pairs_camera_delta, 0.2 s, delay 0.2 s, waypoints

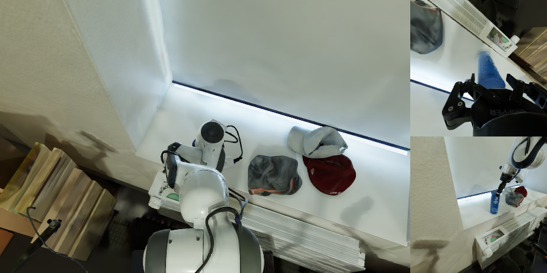R -7 66 1196, -9 24 97, -97 21 -14, 88. Camera 1278, 1 -46 -89

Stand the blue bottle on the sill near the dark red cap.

position x=-5 y=-9 z=+22 rotation rx=+0.9 ry=+0.6 rz=-0.3 grip=-1
